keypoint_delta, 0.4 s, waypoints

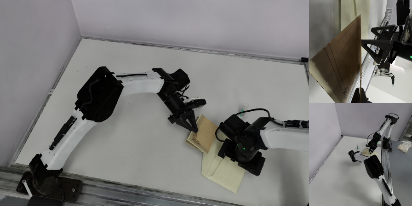R 286 839 361, 6 99 10, -85 0 53, 92. L 139 785 463, 61 44 -66, 39 -89 -24, 1. Camera 863, 0 80 59, 100 0 0

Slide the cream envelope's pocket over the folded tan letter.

R497481503504500501496499504 L505512501497498496501490494
